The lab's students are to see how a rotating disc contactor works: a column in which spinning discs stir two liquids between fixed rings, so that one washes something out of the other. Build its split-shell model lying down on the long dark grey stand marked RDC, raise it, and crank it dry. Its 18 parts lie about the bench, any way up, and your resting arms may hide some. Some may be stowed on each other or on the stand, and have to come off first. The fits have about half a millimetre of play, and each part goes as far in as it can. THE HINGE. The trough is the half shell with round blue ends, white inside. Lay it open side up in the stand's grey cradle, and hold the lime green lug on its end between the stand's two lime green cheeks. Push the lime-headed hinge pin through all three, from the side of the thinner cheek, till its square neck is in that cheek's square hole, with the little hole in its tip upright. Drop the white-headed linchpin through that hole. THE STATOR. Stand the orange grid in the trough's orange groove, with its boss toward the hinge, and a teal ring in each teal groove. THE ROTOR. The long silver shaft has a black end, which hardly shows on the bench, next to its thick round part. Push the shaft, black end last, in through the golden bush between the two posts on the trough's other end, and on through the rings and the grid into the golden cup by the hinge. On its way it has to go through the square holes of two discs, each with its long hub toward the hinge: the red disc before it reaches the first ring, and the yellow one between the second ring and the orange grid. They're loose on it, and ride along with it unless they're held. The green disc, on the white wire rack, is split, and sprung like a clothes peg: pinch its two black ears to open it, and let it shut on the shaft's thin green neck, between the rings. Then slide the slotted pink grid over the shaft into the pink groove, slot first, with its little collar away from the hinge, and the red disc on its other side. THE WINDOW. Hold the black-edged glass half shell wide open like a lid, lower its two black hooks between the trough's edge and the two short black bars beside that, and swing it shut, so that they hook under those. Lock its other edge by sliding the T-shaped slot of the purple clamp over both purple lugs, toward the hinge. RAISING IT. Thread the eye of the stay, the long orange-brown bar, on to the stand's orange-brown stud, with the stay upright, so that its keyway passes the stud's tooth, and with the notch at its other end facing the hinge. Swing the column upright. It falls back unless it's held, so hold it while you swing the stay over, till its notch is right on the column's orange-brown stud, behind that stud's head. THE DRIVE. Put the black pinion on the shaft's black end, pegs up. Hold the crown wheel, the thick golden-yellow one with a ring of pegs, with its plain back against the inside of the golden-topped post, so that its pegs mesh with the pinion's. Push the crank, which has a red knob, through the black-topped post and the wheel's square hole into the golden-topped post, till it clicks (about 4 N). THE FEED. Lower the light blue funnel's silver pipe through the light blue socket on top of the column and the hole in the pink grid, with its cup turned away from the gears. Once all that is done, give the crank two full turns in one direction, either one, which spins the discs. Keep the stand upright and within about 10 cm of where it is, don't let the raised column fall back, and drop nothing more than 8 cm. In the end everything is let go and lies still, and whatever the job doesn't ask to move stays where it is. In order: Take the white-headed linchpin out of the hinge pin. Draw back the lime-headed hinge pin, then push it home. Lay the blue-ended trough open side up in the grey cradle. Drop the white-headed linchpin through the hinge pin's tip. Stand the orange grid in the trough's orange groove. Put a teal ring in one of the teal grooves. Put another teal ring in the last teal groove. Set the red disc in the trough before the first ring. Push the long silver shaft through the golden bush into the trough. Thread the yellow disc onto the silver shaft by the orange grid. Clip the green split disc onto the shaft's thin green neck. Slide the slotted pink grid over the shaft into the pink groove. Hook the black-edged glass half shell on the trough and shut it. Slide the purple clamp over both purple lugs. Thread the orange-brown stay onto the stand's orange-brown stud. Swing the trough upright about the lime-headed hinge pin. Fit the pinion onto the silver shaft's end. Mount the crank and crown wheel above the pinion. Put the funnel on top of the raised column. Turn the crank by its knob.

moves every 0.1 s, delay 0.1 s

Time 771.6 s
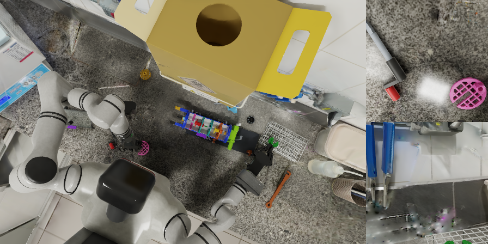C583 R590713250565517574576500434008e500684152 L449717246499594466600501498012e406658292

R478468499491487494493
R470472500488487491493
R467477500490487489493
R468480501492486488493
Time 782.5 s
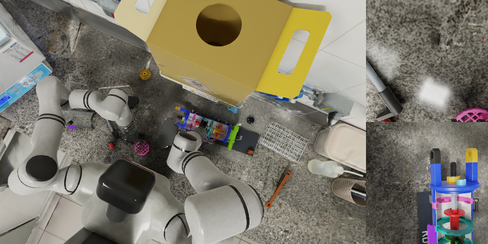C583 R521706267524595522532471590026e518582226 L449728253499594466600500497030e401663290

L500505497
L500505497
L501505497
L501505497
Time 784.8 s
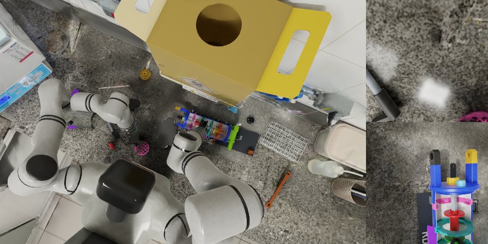C583 R520706267524595522532471590026e518582227 L449732251499594466600500497016e400666288

L500500500500500500505
hold
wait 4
L500492503
L501483506
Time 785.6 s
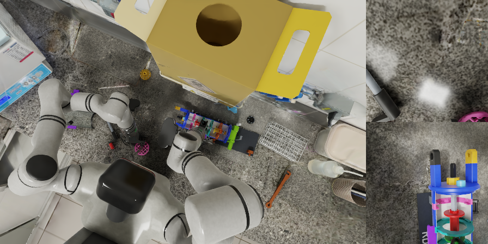C583 R520706267524595522532471590026e518582227 L449731251499594465600500497030e400665289

L500479509
L499479509
L499480509
L499480509
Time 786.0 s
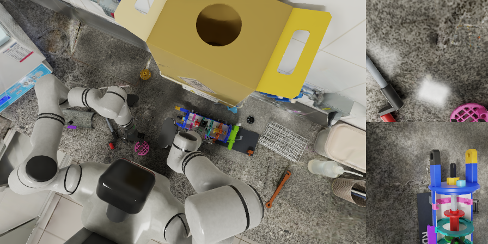C583 R520706267524595522532471590026e518582227 L450723254499594465600500497030e401661291

L499488506
L499496503
hold
hold
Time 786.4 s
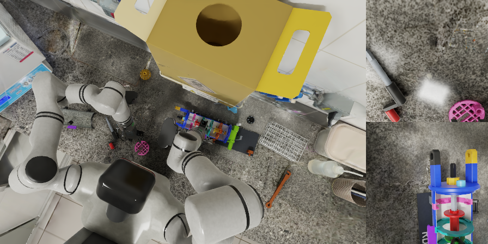C583 R520706267524595522532471590026e518582227 L450719255499594465600500497030e402658292

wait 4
L499510497
L499518494
L500519491
L502511494
L501509495
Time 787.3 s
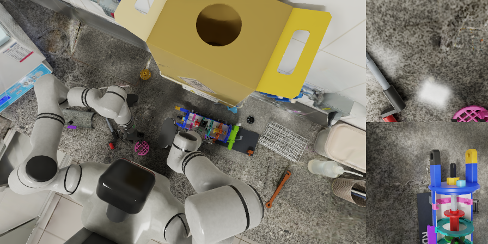C583 R520706267524595522532471590026e518582227 L449725254499594466600501497030e401661291

L501510495
L501510495
L501508495
L501506496
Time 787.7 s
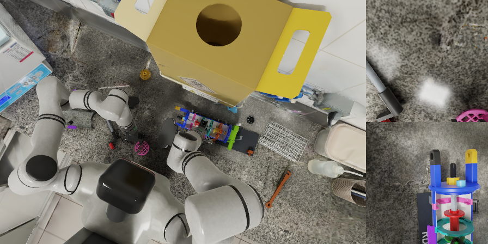C583 R520706267524595522532471590026e518582227 L449729253499594466600500497030e401663290

L501505496
L501505497
L500505497
L500506497
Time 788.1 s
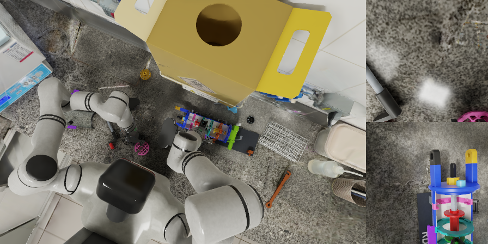C583 R520706267524595522532471590026e518582227 L449731252499594466600500497030e400665289

L501504497
L501502498
hold
hold
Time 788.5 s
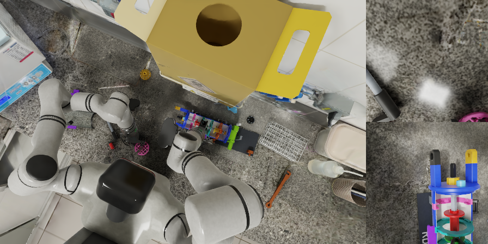C583 R520706267524595522532471590026e518582227 L449732251499594466600500497030e400665288

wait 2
L501500499500500500470
L500500499500500500470
L500500500500500500482
hold
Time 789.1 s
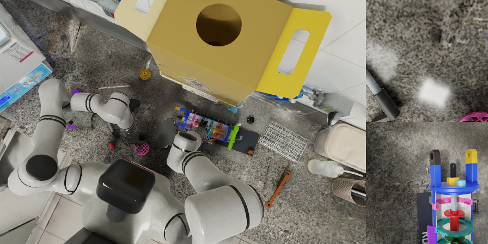C583 R520706267524595522532471590026e518582227 L449732251499594466600500497000e400666288

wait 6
L500500500500500500531
L500500500500500500531
L500500500500500500523
L500500500500500500505
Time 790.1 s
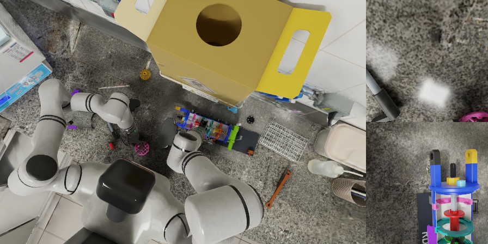C583 R520706267524595522532471590026e518582227 L449732251499594466600500497028e400666288

hold
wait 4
L500492503
L500483506
L500479508
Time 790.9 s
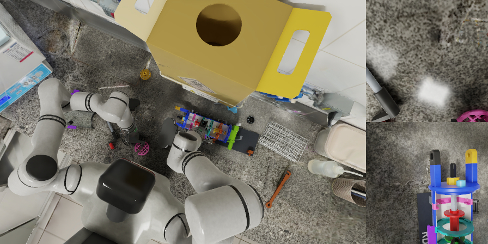C583 R520706267524595522532471590026e518582227 L449730251499594465600500498030e400664289

L499479508
L499479509
L499480509
L499488505
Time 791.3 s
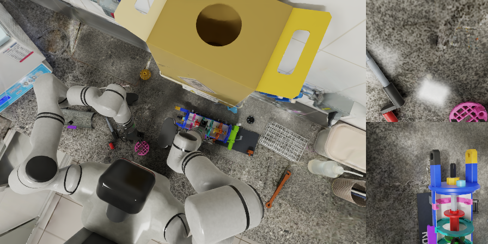C583 R520706267524595522532471590026e518582227 L450721255499594465600500497030e401660292

L499496502
hold
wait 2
L499510497
L499519493
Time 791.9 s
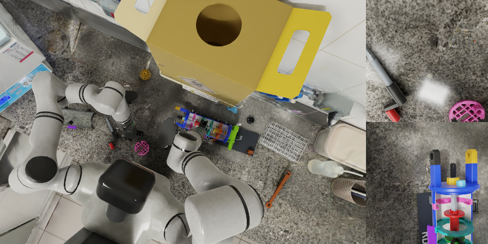C583 R520706267524595522532471590026e518582227 L449720256499594466600500497030e402658292

L500519491
L501510494
L501508495
L501510495
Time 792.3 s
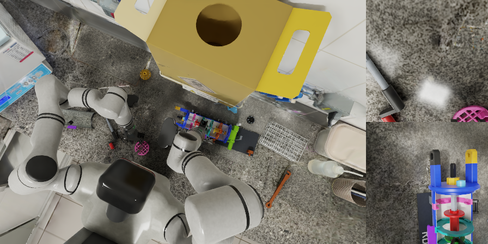C583 R520706267524595522532471590026e518582227 L449726253499594466600500498030e401662290

L501510495
L501508496
L500506496
L500505497
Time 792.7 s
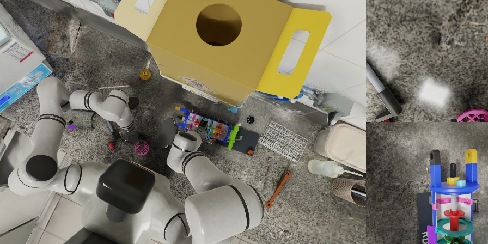C583 R520706267524595522532471590026e518582227 L449729252499594466600500497030e401664289

L501505497
L501505497
L501505497
L500504497
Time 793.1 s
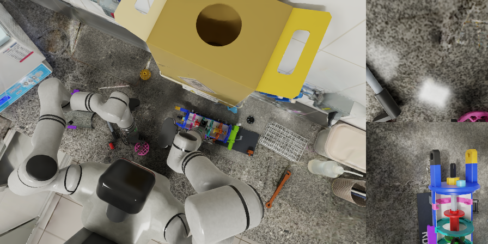C583 R520706267524595522532471590026e518582227 L449731251499594466600500497030e400665289

L500503498
hold
hold
hold
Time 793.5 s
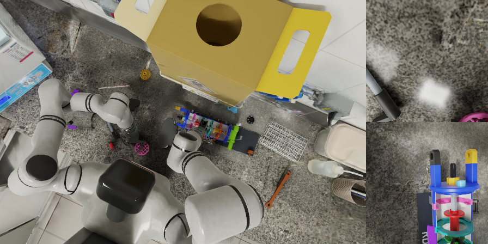C583 R520706267524595522532471590026e518582227 L449732251499594466600500497030e400666288

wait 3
L500500500501500500469
L500500500501500500469
L500499500500500500482
L500499500
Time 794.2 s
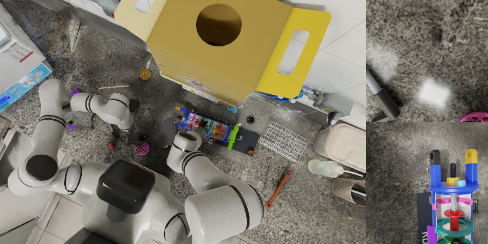C583 R520706267524595522532471590026e518582227 L449732251499594466600500497000e400666288

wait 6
L500500500500500500531
L500500500500500500531
L500500500500500500523
L500500500500500500505
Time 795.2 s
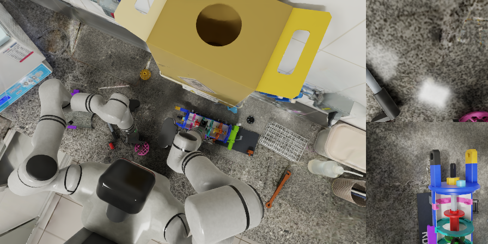C583 R520706267524595522532471590026e518582227 L449732251499594466600500498028e400666288

hold
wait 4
L500492503
L501483506
L500480508
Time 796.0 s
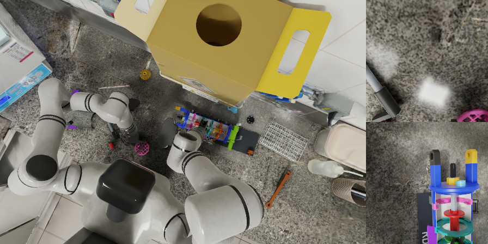C583 R520706267524595522532471590026e518582227 L449730251499594466600500498030e401664289

L499480508
L499480509
L500480509
L500488505
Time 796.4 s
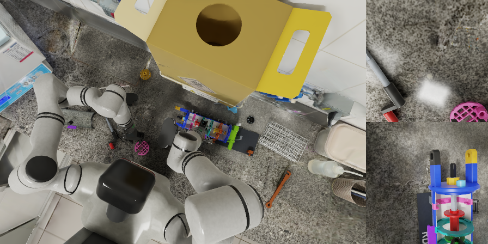C583 R520706267524595522532471590026e518582227 L450721255499594466600500497030e402660292

L499497502
hold
hold
L500511496
L499519493
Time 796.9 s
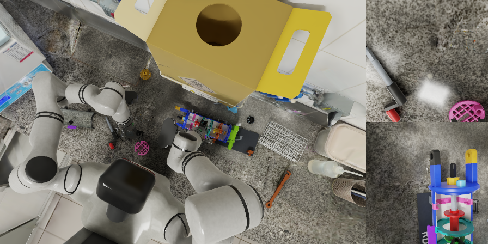C583 R520706267524595522532471590026e518582227 L449720255499594466600500498030e402658292

L501519491
L501510495
L501508495
L501510495
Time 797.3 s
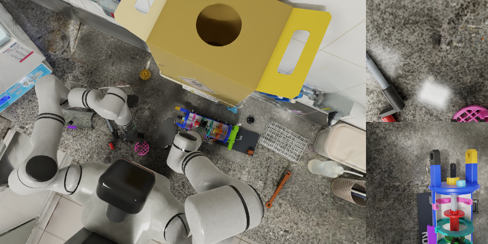C583 R520706267524595522532471590026e518582227 L449726253499594466600501498030e401662290

L501510495
L501508496
L501506497
L501505497
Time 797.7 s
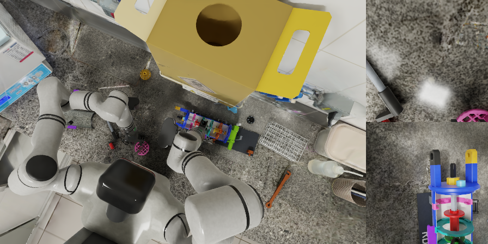C583 R520706267524595522532471590026e518582227 L449729252499594466600501498030e401664289

L501506497
L501506497
L501505497
L501504498
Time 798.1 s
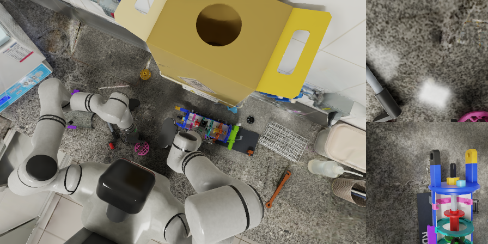C583 R520706267524595522532471590026e518582227 L449731251499594466600500497030e400665288

L501502498
hold
hold
hold
L501501499500500500470
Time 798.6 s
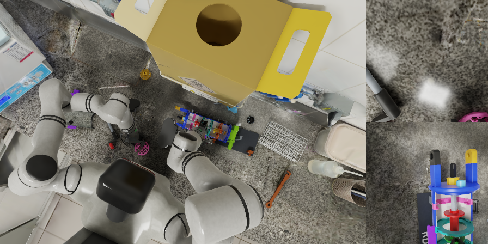C583 R520706267524595522532471590026e518582227 L449732251499594466600500497030e400666288

L500500499500500500469
L500500500500500500482
hold
hold
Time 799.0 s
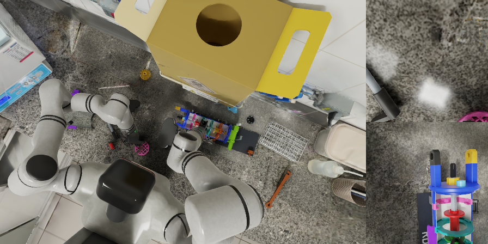C583 R520706267524595522532471590026e518582227 L449732251499594466600500497000e400666288

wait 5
L500500500500500500531
L500500500500500500531
L500500500500500500523
L500500500500500500505
hold
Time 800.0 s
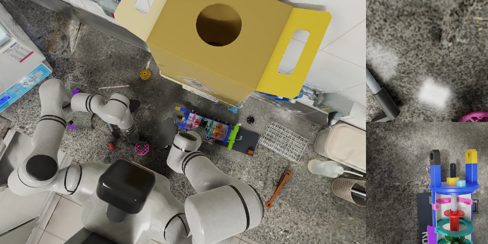C583 R520706267524595522532471590026e518582227 L449732251499594466600500497030e400666288

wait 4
L500491503
L500483506
L499480509
L499479508
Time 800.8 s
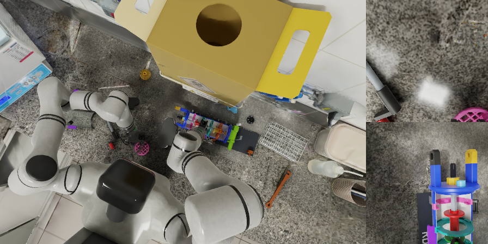C583 R520706267524595522532471590026e518582227 L450728252499594466600500498030e401663290

L499479508
L499480508
L499488506
L499496503
